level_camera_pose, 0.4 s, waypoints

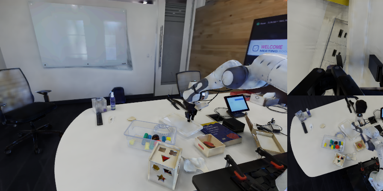R 420 607 1062, 6 100 0, -83 5 -55, 44. Camera 664, 1 35 94, 100 -2 0
R605652515506600500417505445044

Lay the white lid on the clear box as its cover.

R605652515506600500417505445001
